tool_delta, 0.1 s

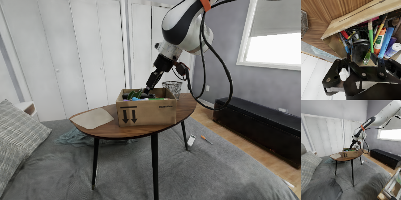R -12 148 598, -48 87 14, -28 0 -96, 72. Camera 261, -1 31 95, 100 3 0

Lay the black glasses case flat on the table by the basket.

R500501513500500500499
